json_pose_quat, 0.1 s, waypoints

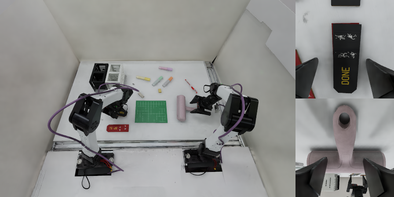R 298 -307 45, 6 29 -95, -98 18 0, 67. L 303 217 31, 13 57 -81, 96 -27 -4, 88. Camera -110 19 852, 52 -3 -85, -4 -100 0
{"right": {"position": [0.298, -0.307, 0.045], "rotation": [0.117, -0.635, 0.758, 0.095], "gripper": 0.067}, "left": {"position": [0.303, 0.217, 0.031], "rotation": [0.199, -0.763, -0.570, -0.232], "gripper": 0.088}}

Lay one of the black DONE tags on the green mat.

{"right": {"position": [0.302, -0.295, 0.032], "rotation": [0.124, -0.638, 0.752, 0.106], "gripper": 0.066}, "left": {"position": [0.308, 0.215, 0.026], "rotation": [0.192, -0.761, -0.574, -0.235]}}
